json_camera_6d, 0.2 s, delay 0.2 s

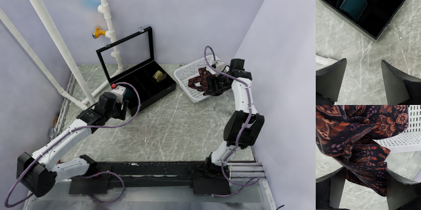R 309 -84 967, -29 -3 96, 90 -33 27, 67. L -201 23 904, 20 -29 93, 95 31 -10, 67. Camera 969, 2 -50 -86
{"right": {"position": [0.309, -0.084, 0.967], "rotation": [-0.311, -0.942, -0.125, 0.904, -0.334, 0.266], "gripper": 0.067}, "left": {"position": [-0.201, 0.023, 0.904], "rotation": [0.259, -0.904, -0.340, 0.945, 0.310, -0.103], "gripper": 0.067}}

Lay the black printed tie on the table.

{"right": {"position": [0.282, -0.039, 0.927], "rotation": [-0.256, -0.963, -0.086, 0.945, -0.268, 0.187], "gripper": 0.028}, "left": {"position": [-0.220, 0.079, 0.892], "rotation": [0.560, -0.795, -0.231, 0.731, 0.606, -0.312], "gripper": 0.067}}
